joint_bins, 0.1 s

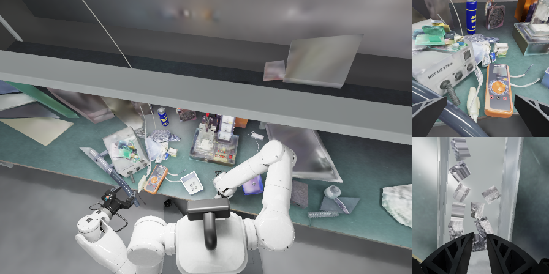R joints 1 -69 -54 -113 142 12 -47, 246 -114 23, 5 -9 -99, 50 -86 10, 14. L joints 122 -80 -153 -120 3 29 -82, 258 421 212, 76 -29 -58, -35 -94 1, 90. Camera -42 0 1273, 49 -1 -87, -6 -100 -2

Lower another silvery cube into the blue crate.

133 130 130 122 131 129 126 10 128 128 128 128 128 128 128 255
